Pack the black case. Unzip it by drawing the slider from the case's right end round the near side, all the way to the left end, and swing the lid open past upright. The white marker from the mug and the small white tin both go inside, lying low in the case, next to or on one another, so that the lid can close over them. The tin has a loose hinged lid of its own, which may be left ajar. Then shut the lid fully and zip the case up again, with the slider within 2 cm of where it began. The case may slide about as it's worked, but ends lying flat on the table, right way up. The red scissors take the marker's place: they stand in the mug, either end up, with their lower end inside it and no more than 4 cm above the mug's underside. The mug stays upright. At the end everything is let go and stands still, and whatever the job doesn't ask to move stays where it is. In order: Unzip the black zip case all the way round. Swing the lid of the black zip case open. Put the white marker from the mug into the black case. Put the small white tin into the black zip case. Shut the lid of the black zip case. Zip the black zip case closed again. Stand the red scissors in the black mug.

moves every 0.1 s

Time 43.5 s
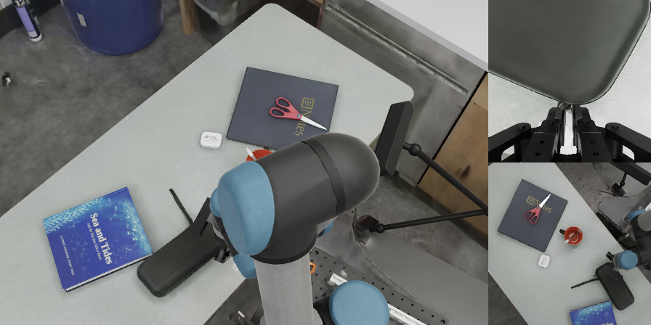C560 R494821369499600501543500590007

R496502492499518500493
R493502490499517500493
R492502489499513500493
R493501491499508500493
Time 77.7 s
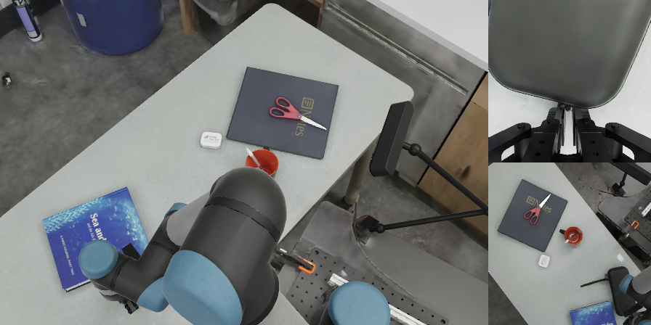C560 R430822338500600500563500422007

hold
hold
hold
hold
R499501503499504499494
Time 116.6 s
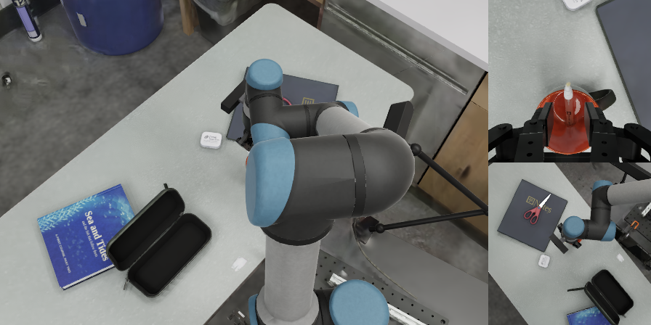C560 R509790432493600506561500579028

R499512499
R499511499499499500500
R499512498
R498511499
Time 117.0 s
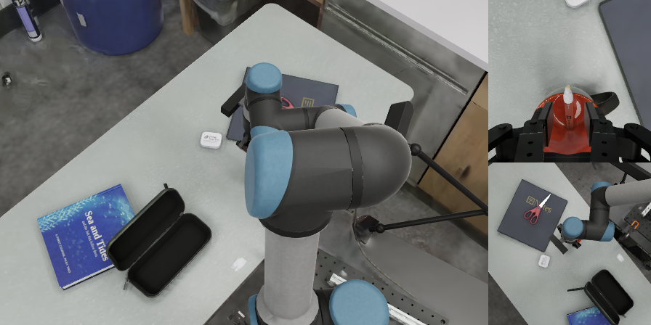C560 R508794432493600505560500580028

R498510499
R498509499
R499507498
R499506499
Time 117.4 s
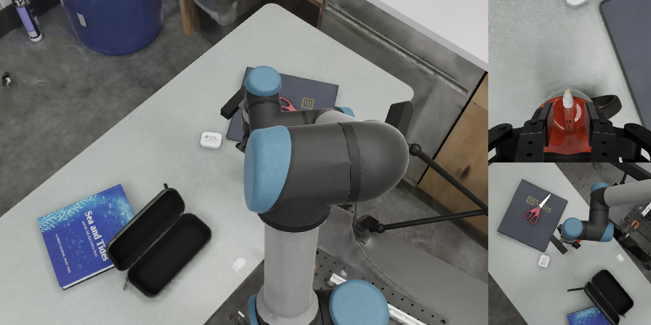C560 R508796432493600505560500580028

R499506498
R499507499
R499506498
R499506499
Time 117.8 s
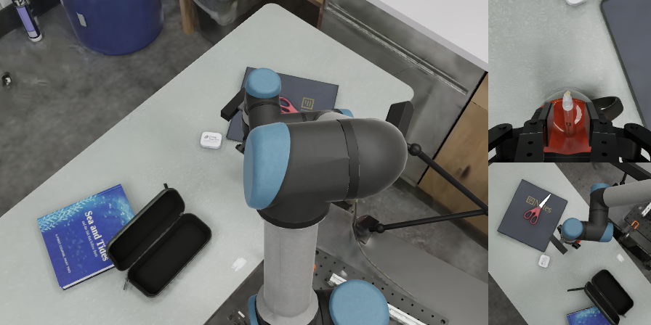C560 R508798432493600505560500580028

R499505498
R499505499
R499504498
R499504499
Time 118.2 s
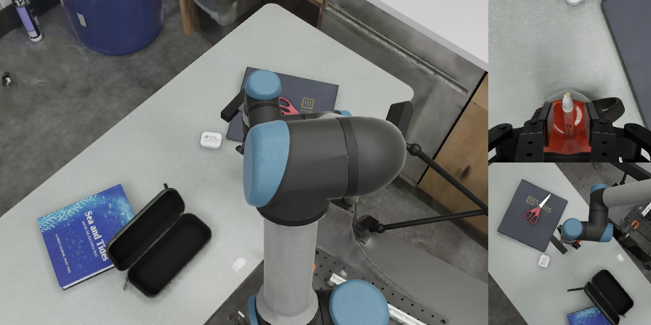C560 R508799432493600505560500580028

R498504499
R498504499
R499503499
R499503499
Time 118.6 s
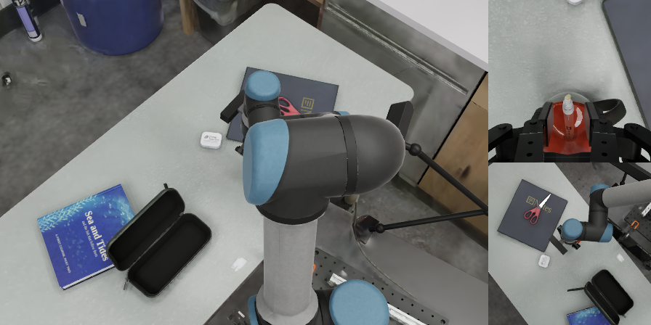C560 R508800432493600505560500580028

R499504499
R499504499
R499504498
R499504498
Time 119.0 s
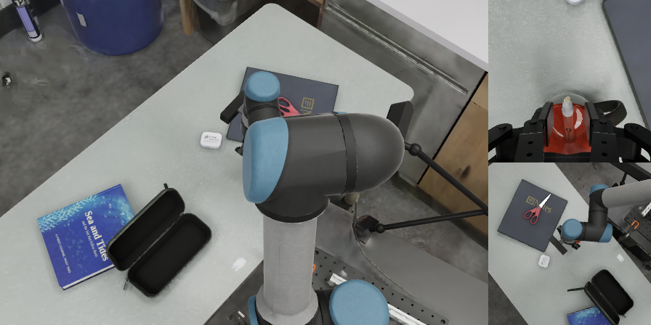C560 R508801432493600505560500580028

R499504498
R500503499
R500502498
R499501498
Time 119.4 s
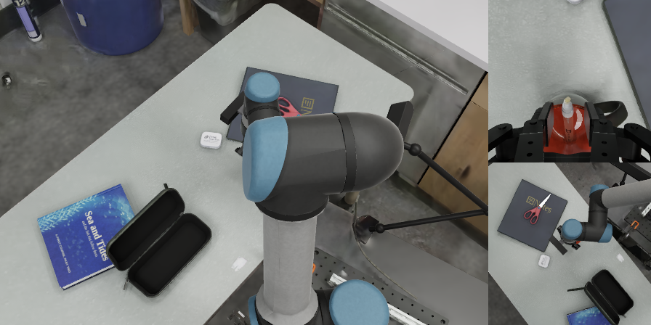C560 R508802432493600505560500580028

R499501498500499500472
R499501499500499500472
R500501499500500500473
R500500499500500500488
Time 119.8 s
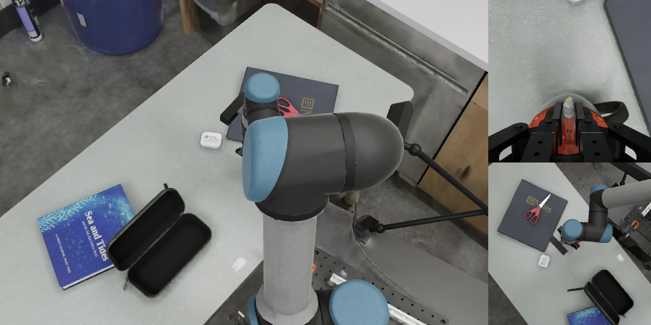C560 R508802432493600505560500580010

R500500499500500500490
R500500499500500500490
R500500499500500500490
hold
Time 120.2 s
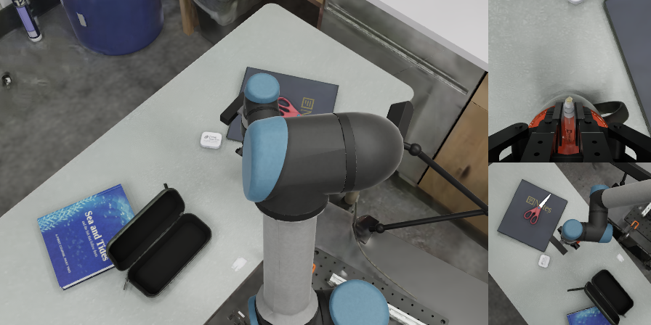C560 R508802432493600505560500580010

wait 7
R500494500
R500488500
R500483500
R500482501
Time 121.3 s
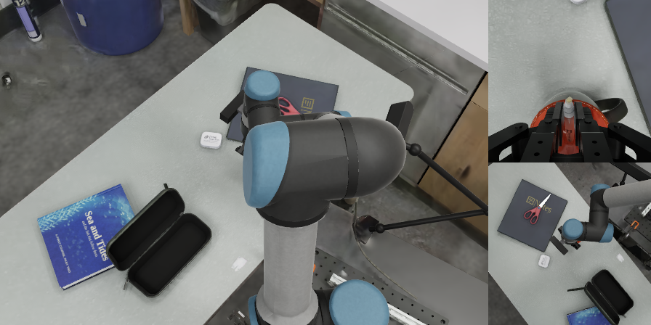C560 R508799431493600504560501580010

R500481502
R500483503
R499482503
R499482503
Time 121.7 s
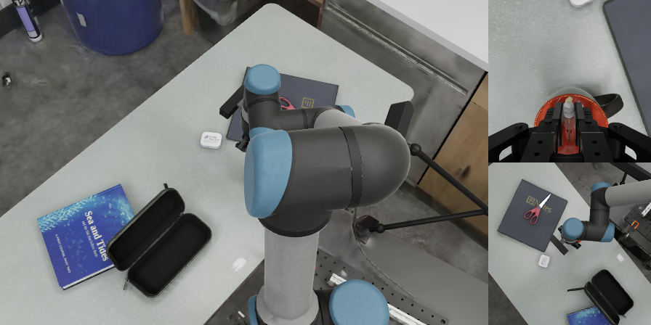C560 R508793431493600504560501580010

R500480503
R500480504
R500480504
R500480504
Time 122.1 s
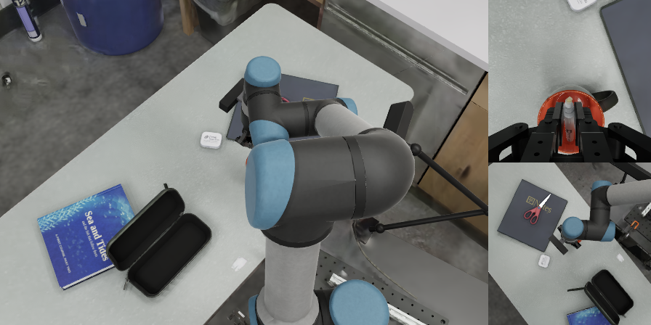C560 R508787431493600504559501580010

R500480503
R500482503
R497483500501498499490
R495485496501496498490
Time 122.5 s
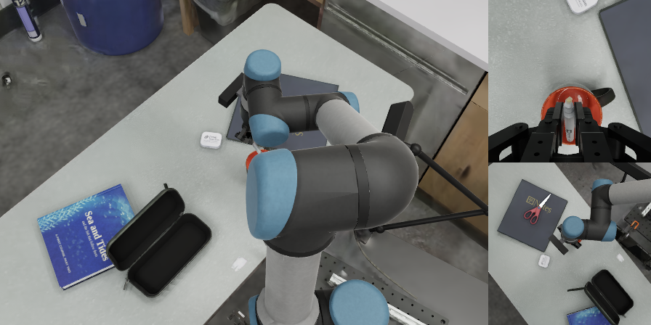C560 R507782430494600504558501581010

R493484494501495497490
R495487496501496498490
R494493495502495497490
R493499492502494497490
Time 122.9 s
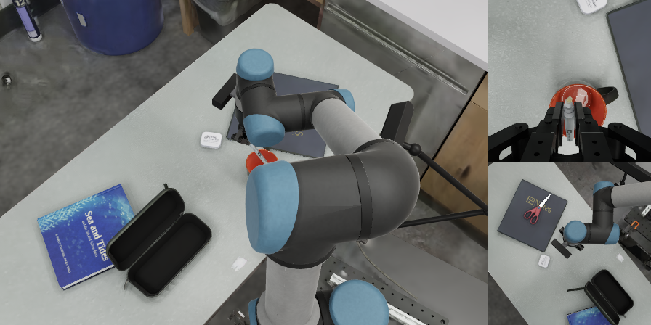C560 R505779428497600504553498584010

R491502489502493496490
R491502489501493496490
R491502490501492496490
R493501493501494497490
